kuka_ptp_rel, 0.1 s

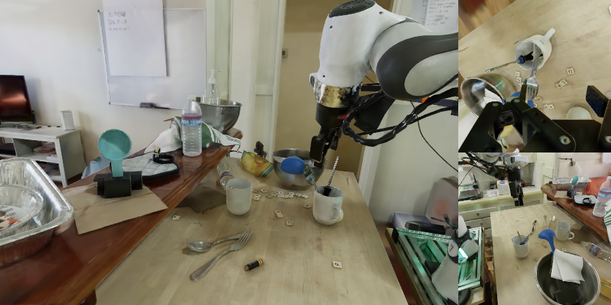R joints -12 -36 15 -155 -17 117 33, 342 -68 241, -2 -40 -91, 42 83 -38, 79. Camera 407 605 458, 26 -91 -32, -96 -28 3

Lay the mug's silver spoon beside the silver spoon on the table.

PTP_REL {A1 -2.36, A2 1.64, A3 0.27, A4 -0.55, A5 -2.74, A6 3.37, A7 3.01}
GRIP(73.3)
